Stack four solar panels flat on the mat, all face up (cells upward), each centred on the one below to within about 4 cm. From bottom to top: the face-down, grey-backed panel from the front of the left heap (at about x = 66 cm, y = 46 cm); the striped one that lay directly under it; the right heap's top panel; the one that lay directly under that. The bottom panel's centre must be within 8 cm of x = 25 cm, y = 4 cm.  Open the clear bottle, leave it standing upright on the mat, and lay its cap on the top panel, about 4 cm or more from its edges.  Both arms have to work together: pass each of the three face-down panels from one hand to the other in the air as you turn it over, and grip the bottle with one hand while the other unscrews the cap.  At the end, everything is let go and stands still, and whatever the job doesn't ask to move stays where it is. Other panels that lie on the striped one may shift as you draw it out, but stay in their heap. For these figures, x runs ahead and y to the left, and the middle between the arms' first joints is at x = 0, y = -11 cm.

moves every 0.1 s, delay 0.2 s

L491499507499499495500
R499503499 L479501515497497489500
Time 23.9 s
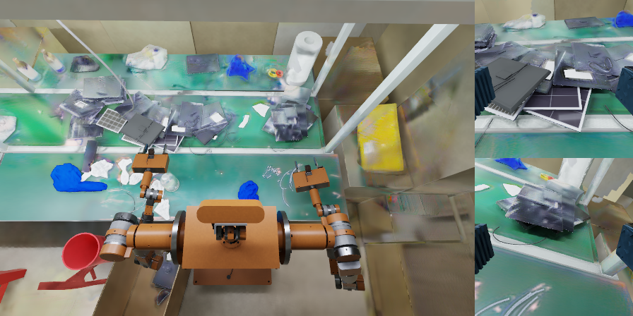C569 R591786356499536593595470513088e616783215 L395783374497536593600505502088e392795238

R499503499 L461497528496495481500
L449497538494494474500
L442493542494493473500
L441493541495492473500
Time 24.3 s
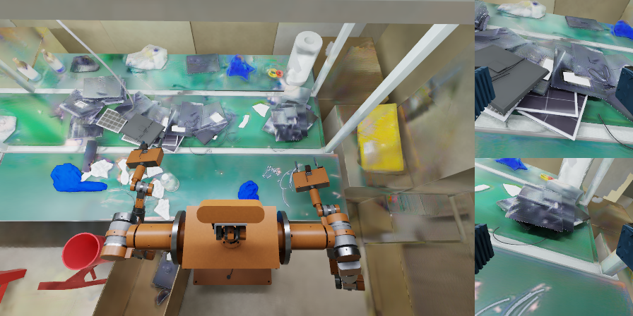C569 R591786356499536593595470513088e616783215 L386783382504541591598480505088e382794247

L444500534496493472500
L447506527496494471500
L450516516497495470500
L453523507499495469500
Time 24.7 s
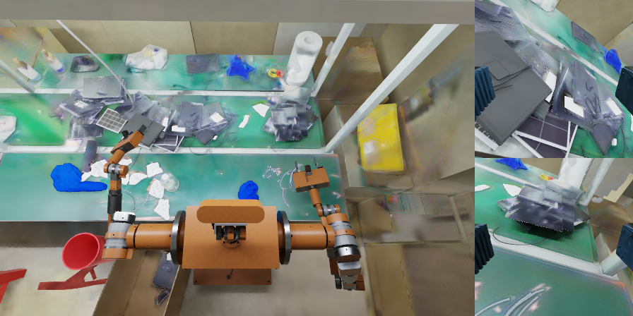C569 R591786356499536593595470513088e616783215 L363783399518544588575437517088e360785262

L456534495500495469500
L459541487502496469500
L461546483503496469500
L462545482503496468500
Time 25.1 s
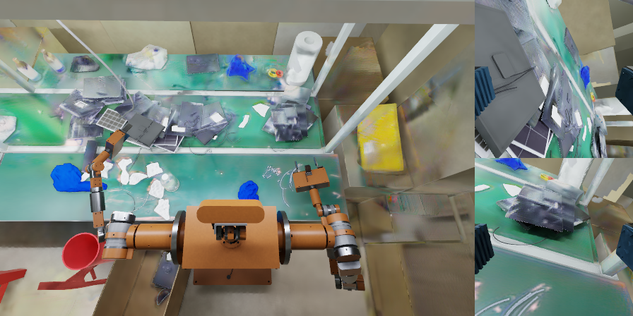C569 R591786356499536593595470513088e616783215 L347795399533530589537409518088e352781262

L471534487502497475500
L478522492502497484500
L488510496501498492500
L494504499
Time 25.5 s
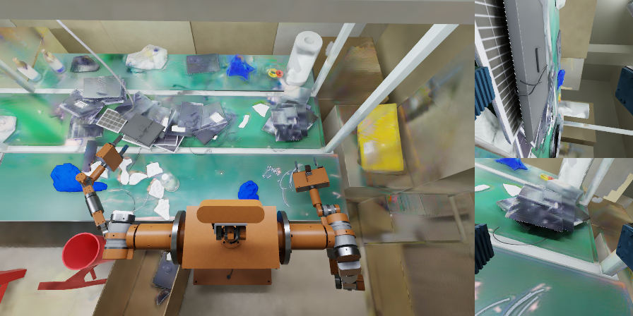C569 R591786356499536593595470513088e616783215 L336810393539514591501401515088e355782265

L497502499
L497502499
L497502499
L497502499
L498501499
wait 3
L503501503500501500500
L507502506500503500500
L513504513500505500500
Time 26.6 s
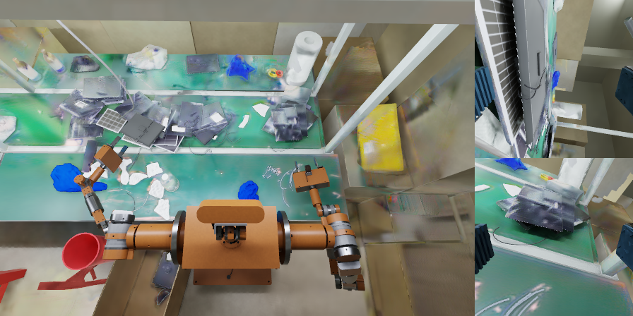C569 R591786356499536593595470513088e616783215 L335812393538513591499401515088e355782269

L517505517500506500500
L516504519500505500500
L514503519500503500500
L512502519
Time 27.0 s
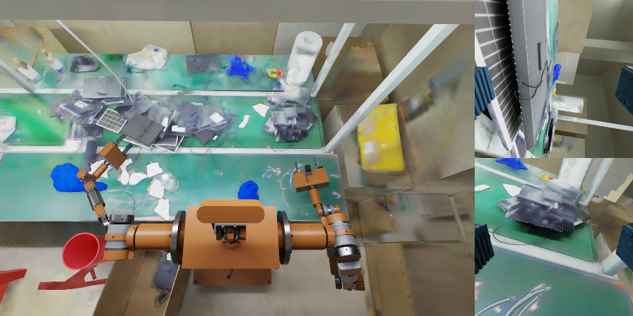C569 R591786356499536593595470513088e616783215 L342814399545514588499401516088e356780276

L510502518
L510502517
L509502517
L507501513
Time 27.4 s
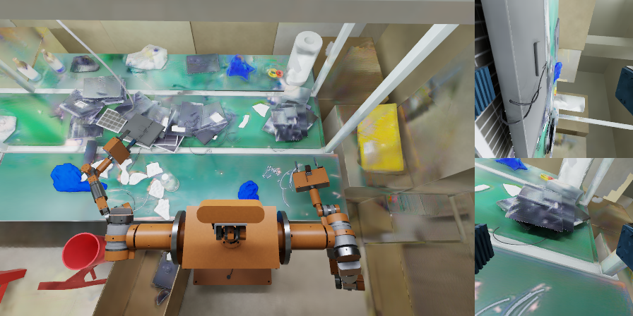C569 R591786356499536593595470513088e616783215 L345815405546514588500401516088e356779283

L505500509
L502500505501500500460
L500500502500500500460
L500499500500500500460
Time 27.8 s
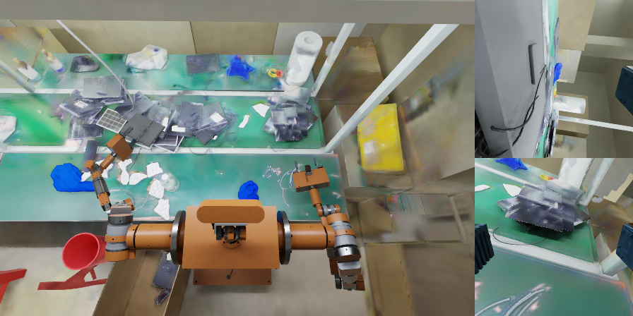C569 R591786356499536593595470513088e616783215 L348816410546514588500401515079e358778287

L500499500500500500460
L500499500500500500460
L500499500500500500460
L500499500500500500470
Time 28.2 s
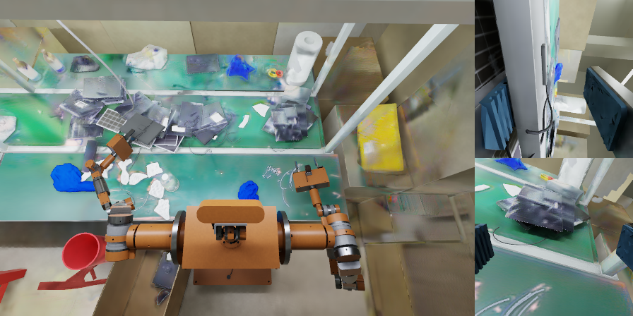C569 R591786356499536593595470513088e616783215 L348816410546514587500401516030e358778288

L500499500500500500483
L500499500500500500490
L500499500500500500490
L500500500500500500490
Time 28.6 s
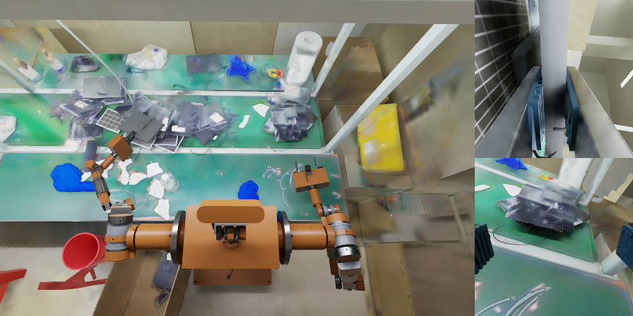C569 R591786356499536593595470513088e616783215 L348816410546514587500401516011e358778287

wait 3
R497497500500498501500 L498493496
R494495500500496501500 L496487492
R488490499499492502500 L501478482501503501490
R482485498499488503500 L507471474502506502490
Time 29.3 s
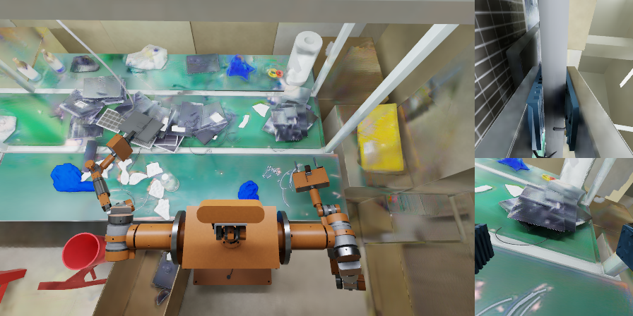C569 R590786355496536593595472515088e620782216 L348814409547514587500401516011e357779284

R478478499499485504500 L526472469505513505490
R474476498499483504500 L544477466507519507490
R473475498500482504500 L549475468509519508490
R473476498499482505500 L549473470511517508490
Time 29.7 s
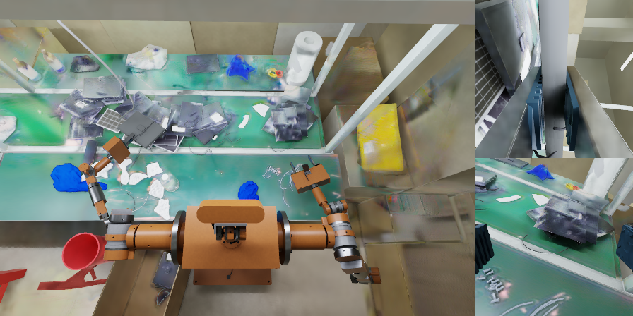C569 R580778354473537589591479536088e637776224 L358802396561511578508401508011e356781274

R474478499499482504500 L548469473514515510490
R473480500500482504500 L548466476517514511490
R472483500500482505500 L548463478519513512490
R472485500500483506500 L548462479520512512490
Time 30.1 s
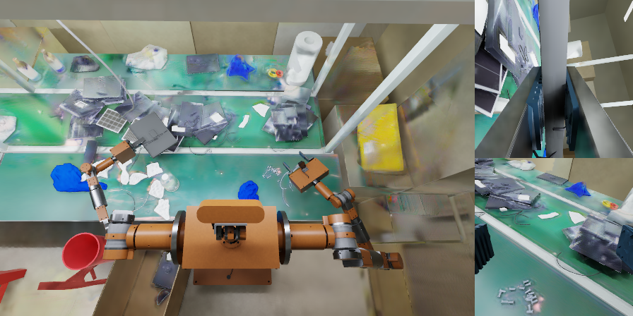C569 R567768353447535577579487560088e654768239 L379788384577507563522404484011e358783269

R471488501500483506500 L549465479520512511490
R470490501501483506500 L551469479520512510490
R469493502501483506500 L554474480521512509490
R467495502501483507500 L556479481522512508490
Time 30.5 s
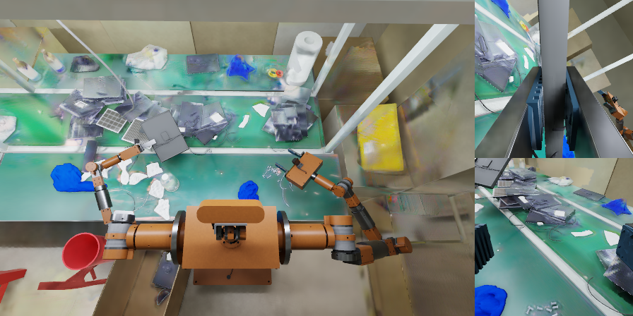C569 R554763352425529560561494579088e659765253 L400773375587504550532419451011e363786268

R466496502501483508500 L558485481522512506490
R465499503501483508500 L560489481522512504490
R464499503501483509500 L561491481522512504490
R464499502501483509500 L562493481522512504490
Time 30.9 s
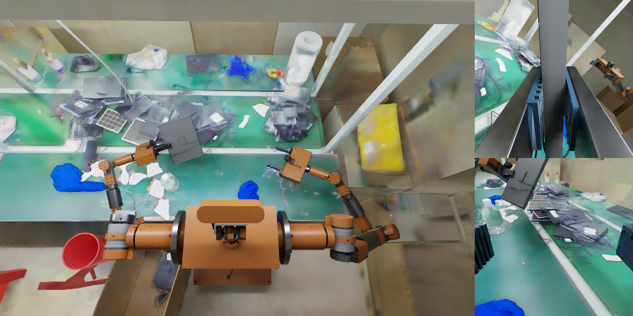C569 R542762352411521541542498591088e653771263 L422767368593500536529440425011e371790270

R465499502501483508500 L563493481522513504490
R465499503501483508500 L563493481522513504490
R468499503501486508500 L562493482522512503490
R472499502501488507500 L561493482521512503490
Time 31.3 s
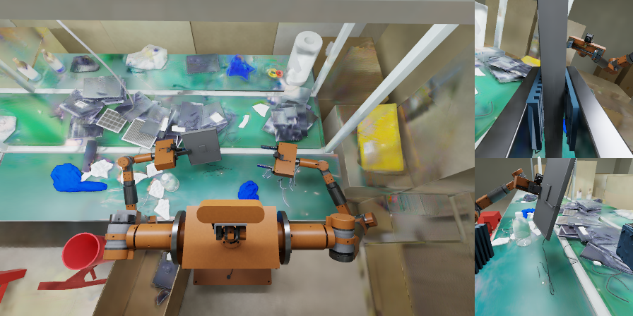C569 R525763353401508514514500599088e637781278 L452764359599498514513474404011e385793276

R481499501500491504500 L546494486516509503490
R488499502500495502500 L531495491511506502490
R495499500 L515498496505503500490
L504499499
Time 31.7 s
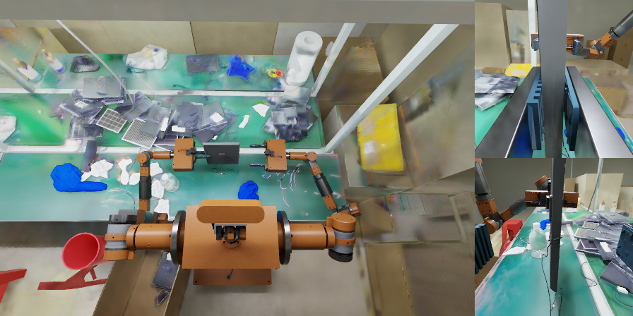C569 R517762353400501501501501600088e627784287 L471762353600501501501499400011e395794281

hold
hold
hold
hold
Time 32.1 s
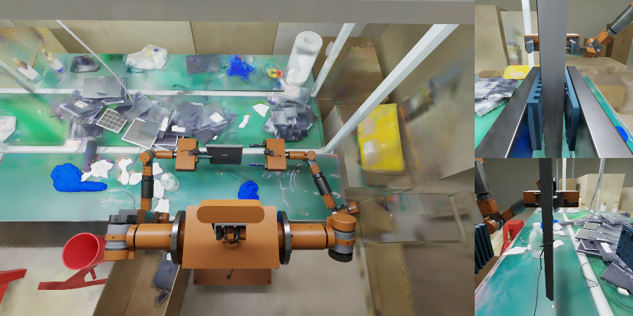C569 R517763354400501500500501600088e626784288 L473762352600500499499500400011e396794282

hold
hold
hold
R494500500500500500493
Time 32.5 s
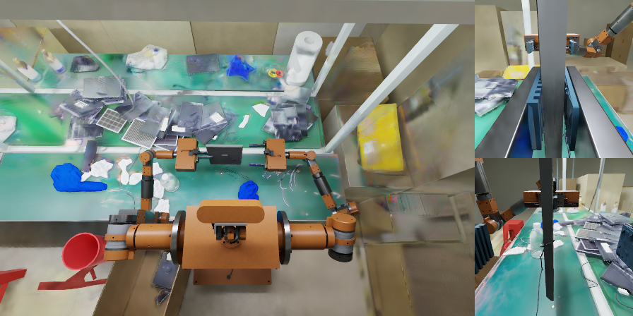C569 R517763354400501500500501600088e625785288 L473762352600500499499500400011e396794282

R489500499500500501493
R479500497500500501475
R470500496500500500477
R469499496500499500460
R472499497500499500469
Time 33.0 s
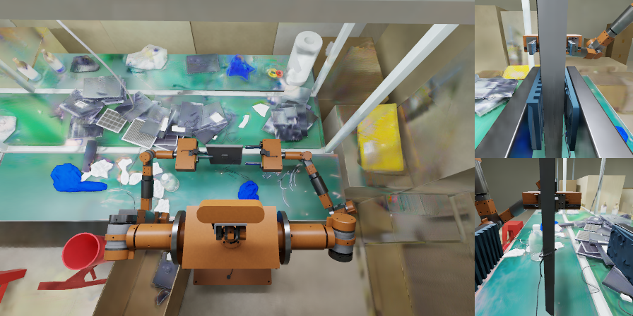C569 R510763353400500500500500600070e622786288 L473762352600500499499500400011e396794282

R483499498500500500467
R492499499500500500479
R497500500500500500468
R498500500500500500474
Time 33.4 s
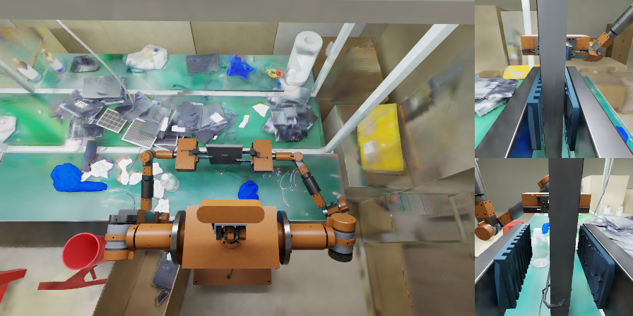C569 R500762351400500500500499600026e615788290 L473762352600500499499500400011e396794282

R499500500500500500484
R500500500500500500490
R500500500500500500490
R500500499500500500490
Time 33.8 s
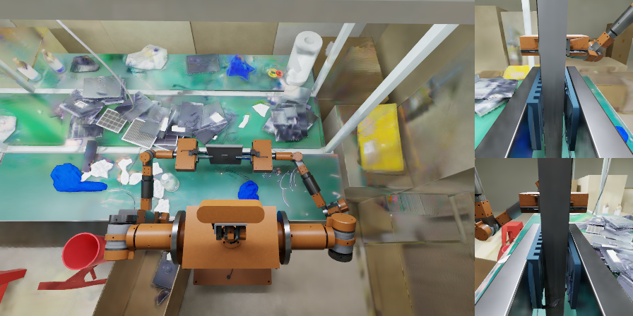C569 R500762352400500500500500600011e615788290 L472762352600500499499500400011e396794282

L499500500500500500534
L498500500500500500534
L488500500500500500535
L478500500500500501523
R495507492508498498490 L458502502498497500528
R490514483516496495490 L442502503495494499518
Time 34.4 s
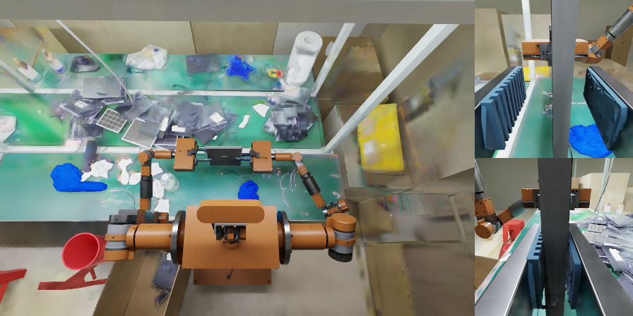C569 R500763351400501499499500600011e615788290 L468761352600499499499500400052e392793280

R486521475523495493490 L436505507489487498509
R483525470528494492490 L435507509484481497500
R482527468529493491490 L435509508482479497500
R482527467530493491490 L435509507483479497500
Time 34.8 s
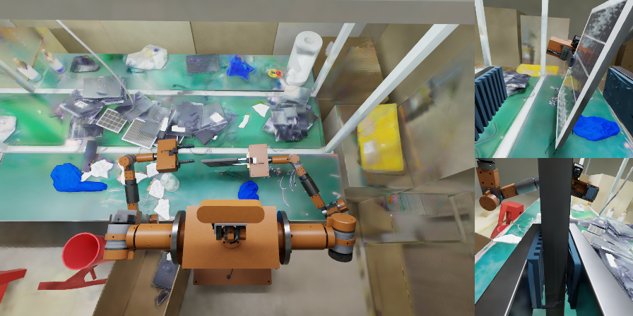C569 R494771342401512494490467594011e614788289 L442761356598497518517485403070e382793272

R481530471530493491490 L435509507483479496500
R481533474530493491490 L435508508483479496500
R480537478530493491490 L436508508483480497500
R479540482529494491490 L436508507483480497500
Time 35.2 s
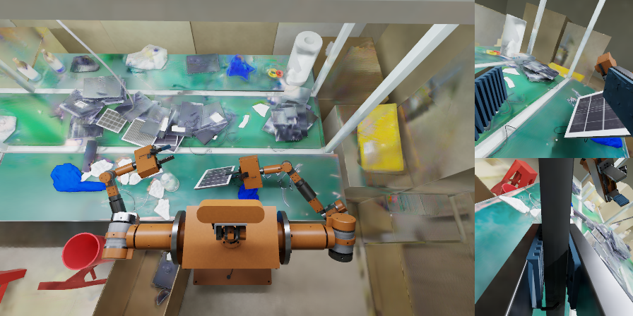C569 R487785330405529494474431568011e613790287 L414765360588499548544459420070e376792256

R478543486529494491490 L436509507483480496500
R478546488529493491490 L437510508483480495500
R479546491527493491490 L441515510483480493500
R481544492525494492490 L445520511483480491500
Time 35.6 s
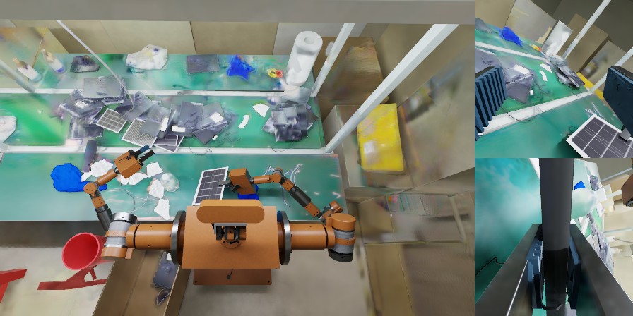C569 R478804325410543501459413528011e609792284 L387768363570510571560438450070e371790248

R488534494516496495490 L451528513483480488500
R495525496506498498490 L456533516484480486500
R498518499502500499515 L462539518484480483508
R499513499500500500515e496504489 L467544520485480481508
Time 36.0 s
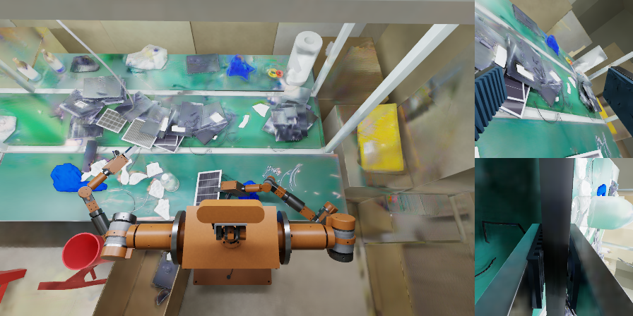C569 R473819322413549507451413505011e606793281 L365779369548521585558420487070e371790245

R500510499499500500536e495504489 L469546521486480480508
R500509499500500500527 L469546521486480479500
R500508500500500500540 L470546521486480479506
R500509500500500500532 L470546521486481480500
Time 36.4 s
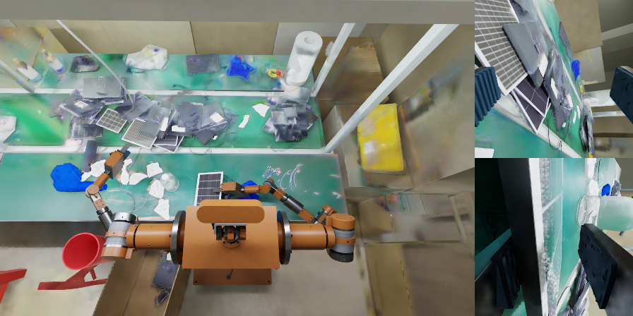C569 R473822322413549507451413504040e605794279 L352797377530529591534408518081e376792249

R500507500500500500530 L478534516490486485500
R500504500500500500517 L486521512494490490500
R500502500500500500505e497502494 L494510506497495495500
Re497502494 L499502502
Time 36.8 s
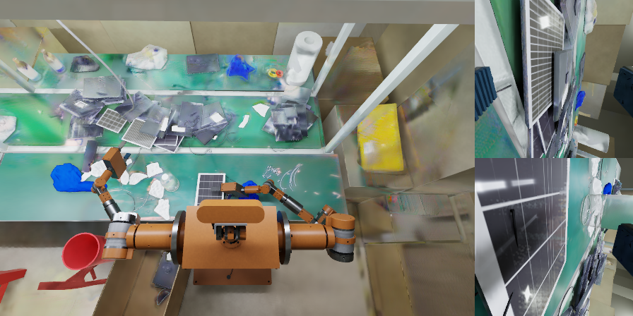C569 R473825323413549508451413504085e605794278 L340814384516539591503408539086e380793258

hold
hold
hold
R505500499 L503501503500503500500
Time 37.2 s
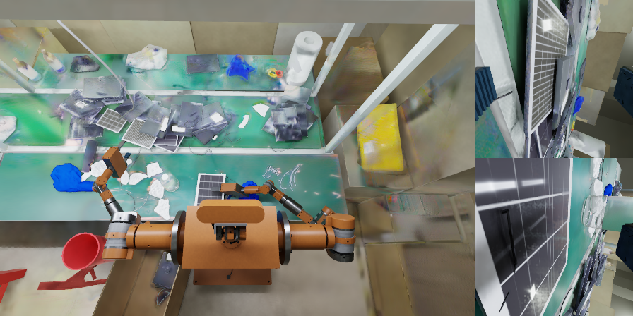C569 R472826323413549507451413503088e604795277 L339815385514540590499409541086e381793260

R510500499 L507503507500505500500
R518500498 L512507514500508501500
R524500498 L517509519500512501500
R521484499 L515508520500511500500
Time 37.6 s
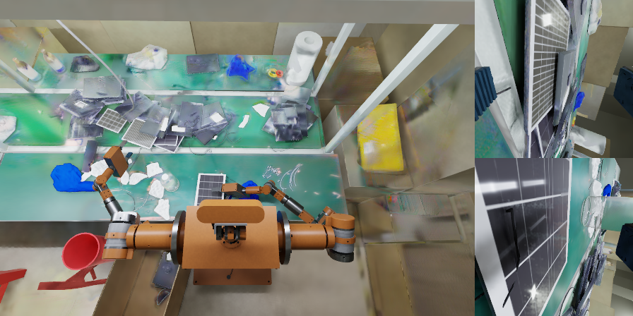C569 R476825322413548507452412504088e607794276 L343817388521540589502409540086e378793263

R516467499 L513508521500508500500
R510467501 L511508520500504500500
R504473501 L508507519
R502487501 L507507518
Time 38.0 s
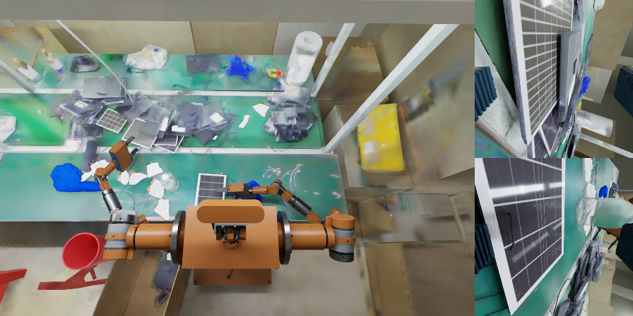C569 R482817320413548507452413504088e613793275 L349821396531540586507409540086e373790270

R500496501 L507507518
L505506513
L503504509
L501501504500501500460
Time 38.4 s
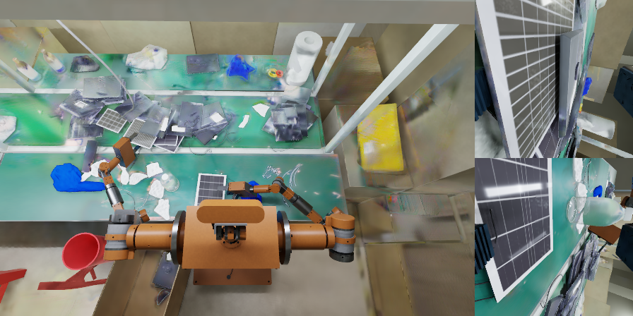C569 R483811320413548507452412504088e614793276 L351824403532540586508409540086e374789276

L501499502501501500460
L500497500503500499460
L500496500504500499460
L499495500504500499460
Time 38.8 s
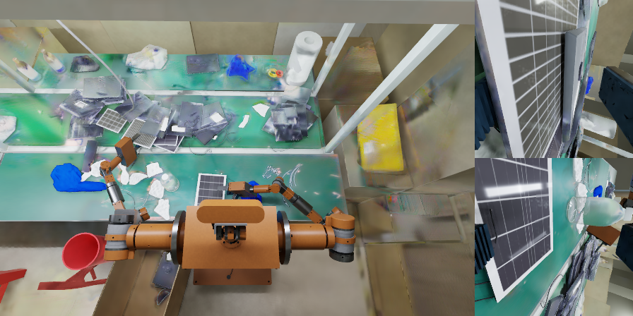C569 R483811320413548507452412504088e614793276 L352825404533540586508408539058e374789277

L500495500504500498460
L500495500504500498473
L500496500503500498485
L500498501502500499489
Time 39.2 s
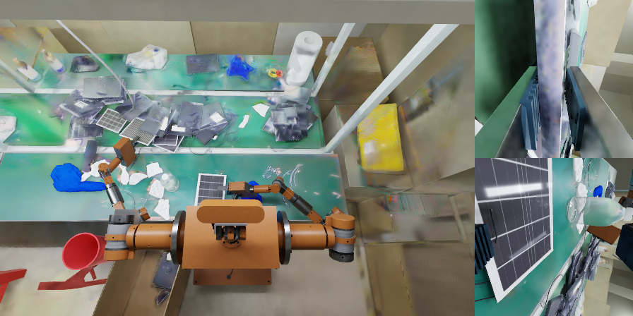C569 R483812320413548507452412504088e614793276 L352823404533533588506406533014e374789277

L500500500500500500490
L500500500500500500490
hold
hold
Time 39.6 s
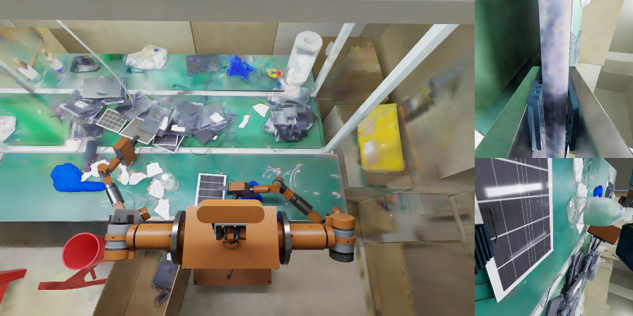C569 R483812320413548507452412504088e614793276 L352821405534531589506405531011e375789277

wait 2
L498499494
L495499488
L491499477
L488498468
L487496465
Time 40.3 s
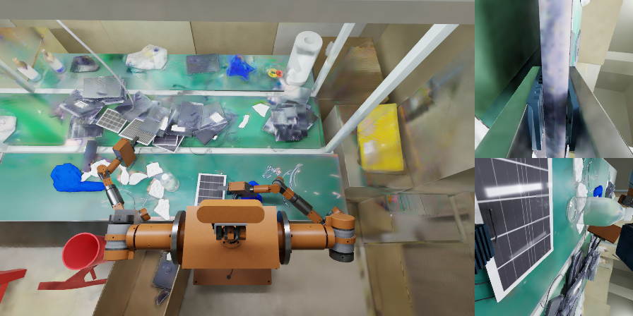C569 R483812320413548507452412504088e614793276 L351821400534530589505405530011e375790273

L488495465
L493486469502503500490
L497478472503506500490
L503465478504509500490
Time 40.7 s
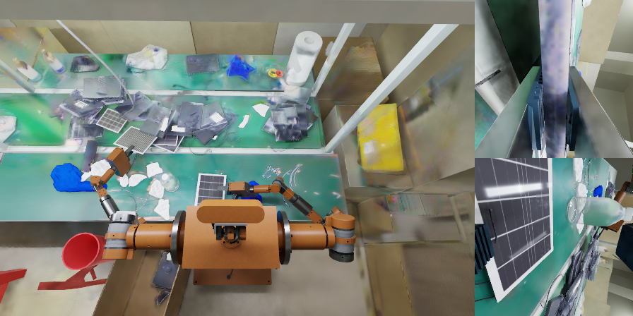C569 R483812320413548507452412504088e614793276 L347820386535530589505405531011e373791264

L508457482506512500490
L512450486507514500490
L514446488507515500490
L510459492506511500490
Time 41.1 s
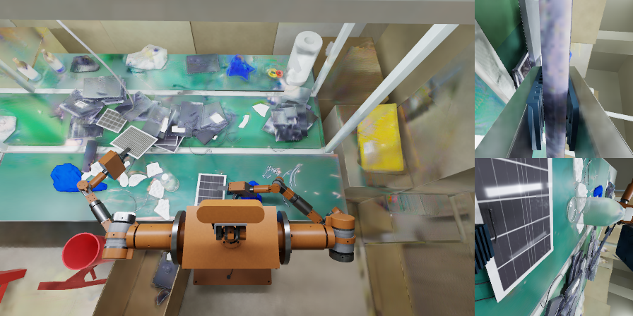C569 R483812320413548507452412504088e614793276 L350804377549523584507403523011e367789258

L506473496504507501490
L503487498502503500490
L501497500
hold
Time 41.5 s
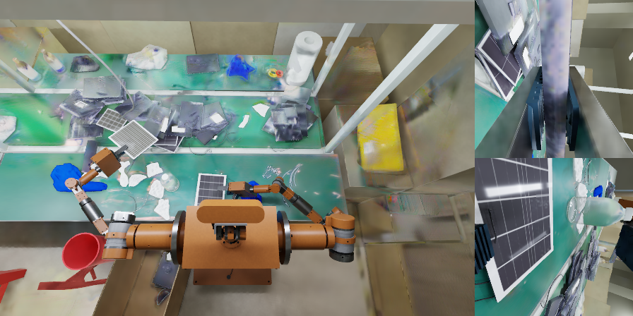C569 R483812320413548507452412504088e614793276 L354789374561517577510402514011e361785259

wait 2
R507497508499503498500 L509492497501503500490
R513494516498505496500 L518485495501506499490
R524487532496510492500 L533473491502510498490
R534483543494514488500 L545463487504514497490
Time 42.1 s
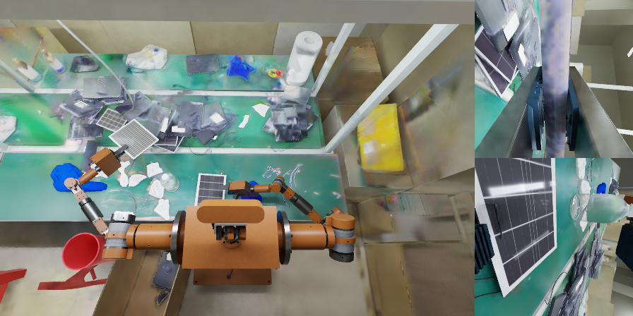C569 R486811323415551509449414507088e614792279 L358786373564516575510401513011e360785260

R537480549495515489500 L550464484504514497490
R537481548496515489500 L551468482503513497490
R539484546500516491500 L553477478502512498490
R540485544504517493500 L553484475501511498490
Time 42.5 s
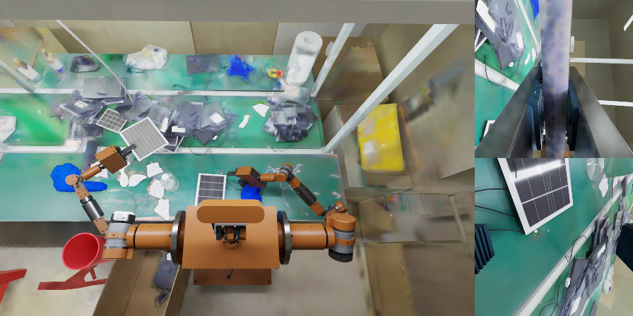C569 R501805342429567521438426527088e615789288 L378770367579510561508400506011e362786259

R543490539508518495500 L555492470501510499490
R544492537512519497500 L556499468501509500490
R547498532517520498500 L557502466500509500490
R547500529521520499500 L557502466499508500490
